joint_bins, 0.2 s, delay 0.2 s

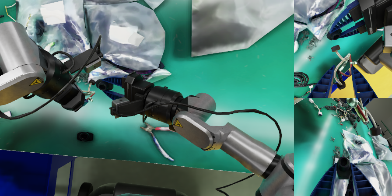R joints -37 -30 58 -89 104 -19 6, 371 131 113, 27 87 -42, 80 4 60, 30. L joints -57 74 -49 -117 -88 -81 -102, 313 184 210, -5 -22 -97, -67 -71 20, 35. Camera 181 -5 1040, 17 2 -98, 10 -100 0

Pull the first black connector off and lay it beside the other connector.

143 130 130 133 94 116 116 0 127 137 120 125 132 136 161 0
